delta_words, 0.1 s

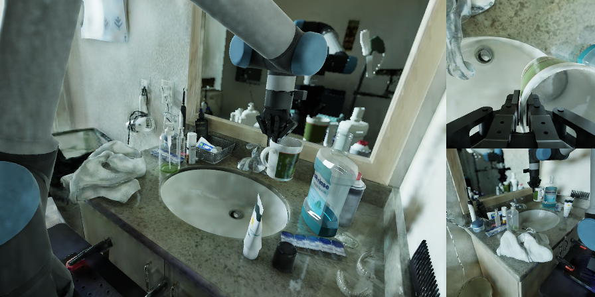R 173 231 640, 5 100 -6, 72 -8 -69, 6. Camera 406, 4 38 92, 99 -10 0

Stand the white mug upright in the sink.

R left 42 up 32 near 24 tipaway 1 ccw 6 close 6
